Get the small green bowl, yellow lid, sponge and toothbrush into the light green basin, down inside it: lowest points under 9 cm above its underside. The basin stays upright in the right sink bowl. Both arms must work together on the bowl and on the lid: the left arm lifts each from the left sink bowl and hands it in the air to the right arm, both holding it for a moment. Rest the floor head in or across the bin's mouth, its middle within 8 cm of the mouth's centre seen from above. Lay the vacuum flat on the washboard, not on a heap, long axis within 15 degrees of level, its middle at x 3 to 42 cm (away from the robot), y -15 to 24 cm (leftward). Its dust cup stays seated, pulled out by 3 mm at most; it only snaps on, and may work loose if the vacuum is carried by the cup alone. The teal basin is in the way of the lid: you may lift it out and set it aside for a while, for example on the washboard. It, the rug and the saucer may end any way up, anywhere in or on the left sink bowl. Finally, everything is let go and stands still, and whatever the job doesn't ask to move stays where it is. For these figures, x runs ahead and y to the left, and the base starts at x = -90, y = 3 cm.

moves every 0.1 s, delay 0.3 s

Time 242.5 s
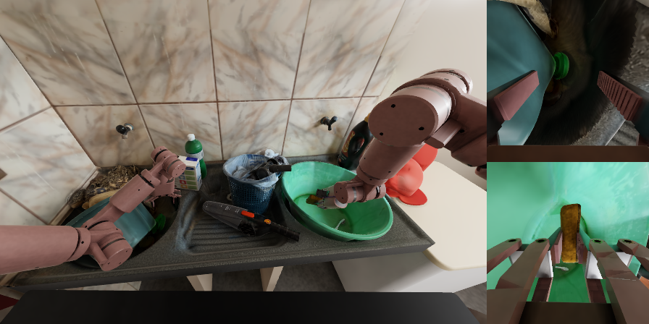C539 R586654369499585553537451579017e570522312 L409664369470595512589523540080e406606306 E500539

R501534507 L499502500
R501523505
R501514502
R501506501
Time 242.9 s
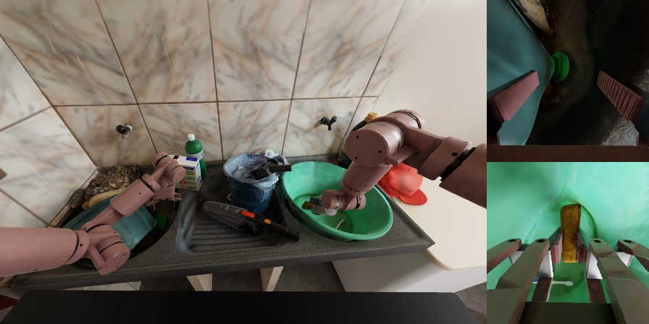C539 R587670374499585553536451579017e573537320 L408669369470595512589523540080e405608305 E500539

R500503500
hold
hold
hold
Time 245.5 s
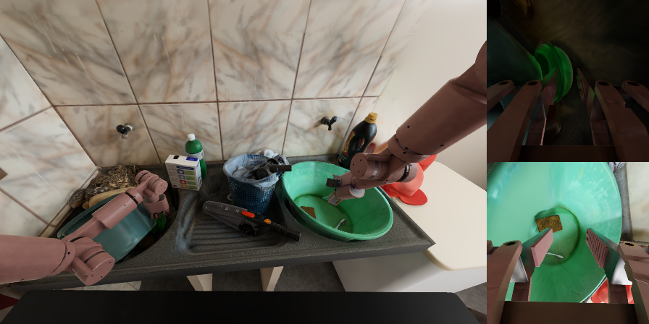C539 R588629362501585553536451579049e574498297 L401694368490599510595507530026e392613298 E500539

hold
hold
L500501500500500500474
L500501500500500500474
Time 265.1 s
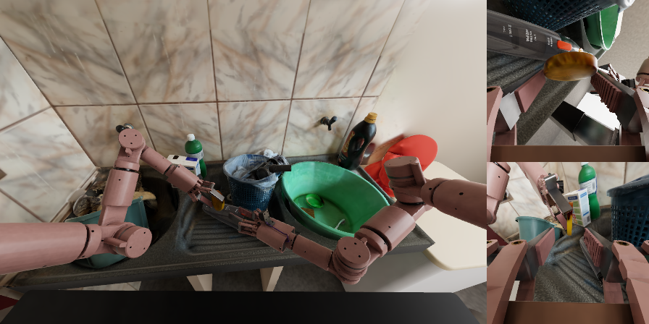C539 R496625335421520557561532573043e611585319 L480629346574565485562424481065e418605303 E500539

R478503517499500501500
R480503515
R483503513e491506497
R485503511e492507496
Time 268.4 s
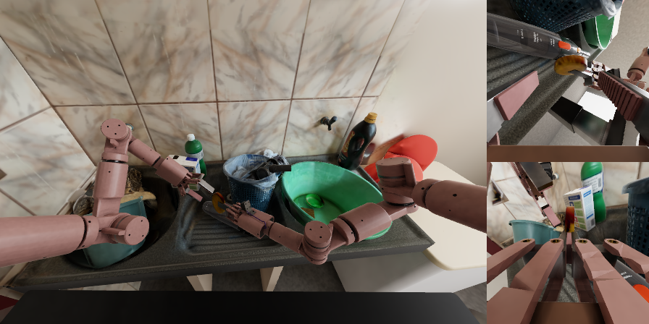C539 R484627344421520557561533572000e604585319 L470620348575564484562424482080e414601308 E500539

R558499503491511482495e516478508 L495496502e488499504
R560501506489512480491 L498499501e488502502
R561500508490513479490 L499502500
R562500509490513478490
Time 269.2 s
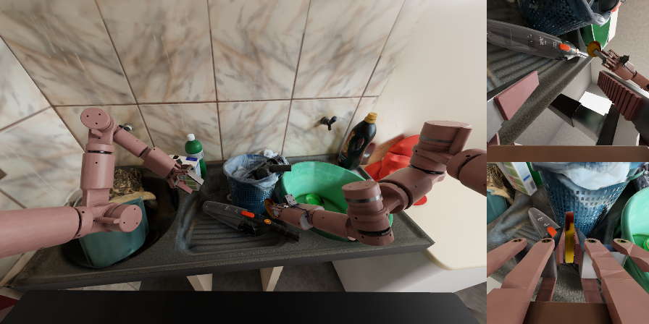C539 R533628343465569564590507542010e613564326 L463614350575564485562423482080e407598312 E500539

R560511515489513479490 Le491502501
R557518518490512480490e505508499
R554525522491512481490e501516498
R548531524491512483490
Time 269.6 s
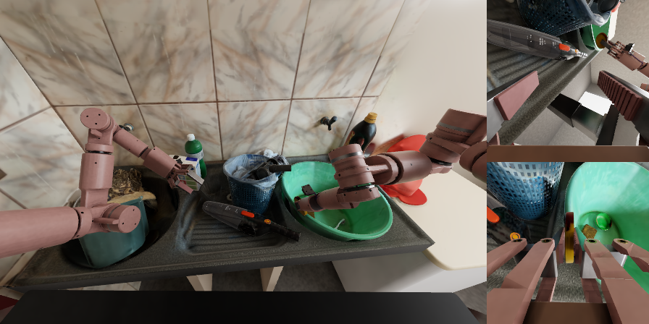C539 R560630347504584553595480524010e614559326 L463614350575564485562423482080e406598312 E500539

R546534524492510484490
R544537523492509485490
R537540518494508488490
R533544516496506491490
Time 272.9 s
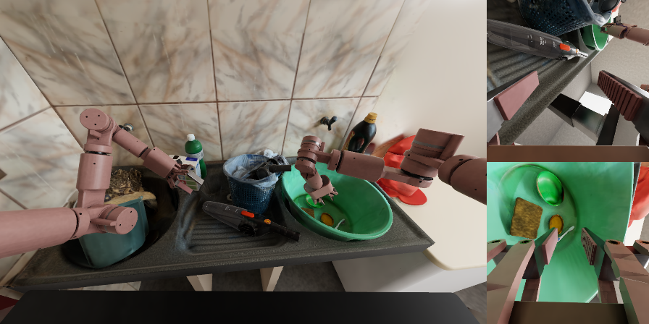C539 R595646364554580525581442508035e608569325 L463614350575564485562423482080e403598312 E500539

R496488499
R498495499
R499498500
hold
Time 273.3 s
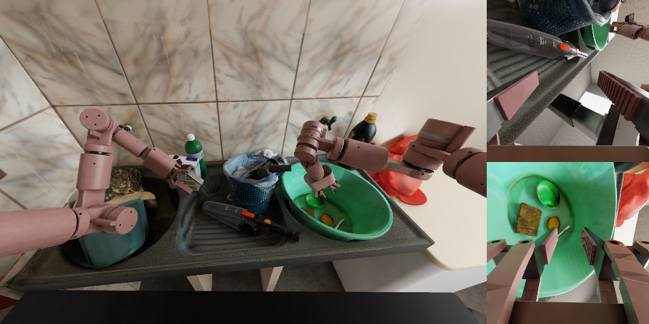C539 R592633362555580525581442507035e607564326 L463614350575564485562423482080e403598312 E500539

hold
hold
hold
hold
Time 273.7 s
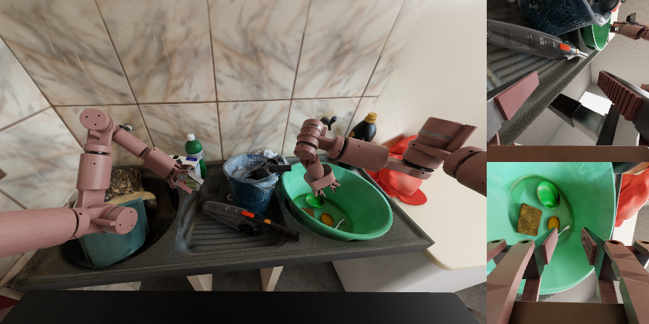C539 R591632362555580525581442507035e606563326 L463614350575564485562423482080e403598312 E500539

hold
hold
hold
hold
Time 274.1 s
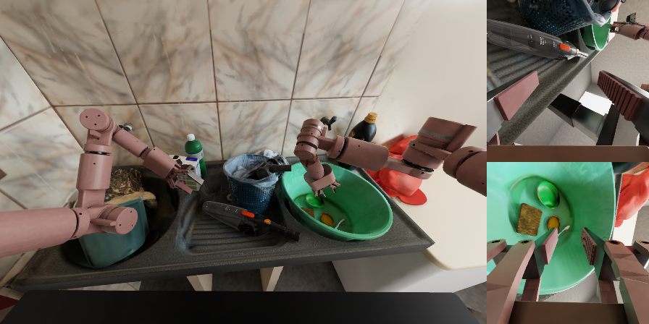C539 R591632362555580525581442507035e606563326 L463614350575564485562423482080e403598312 E500539

hold
hold
hold
hold
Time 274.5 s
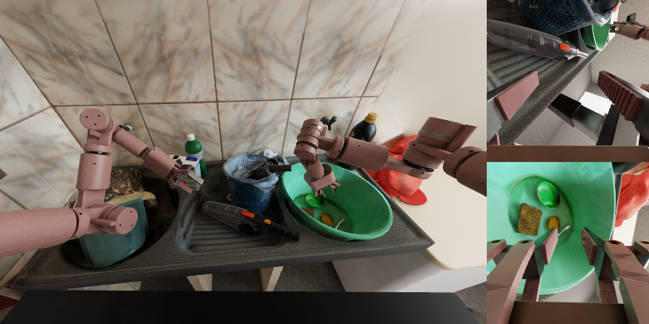C539 R591632362555580525581442507035e606563326 L463614350575564485562423482080e403598312 E500539

done
